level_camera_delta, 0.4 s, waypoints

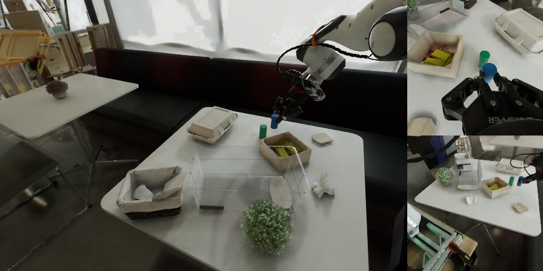R 279 503 840, -68 64 -35, -47 -1 88, 29. Camera 573, -4 56 83, 100 7 0

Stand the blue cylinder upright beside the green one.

R500507499500500499471
